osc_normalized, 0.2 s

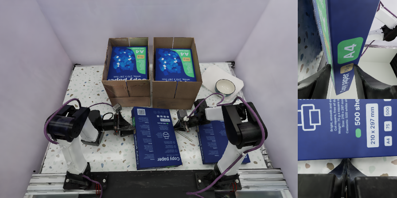R 254 -115 18, -10 94 -33, 99 11 1, 0. L 220 90 97, 10 -99 -4, 9 -3 100, 43. Camera -80 -1 851, 54 1 -84, 0 -100 -2

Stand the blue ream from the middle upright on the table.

[0.014, -0.014, -0.008, -0.024, -0.012, -0.014, 1.00, 0.012, 0.010, 0.034, -0.007, -0.018, 0.029, 0.02]
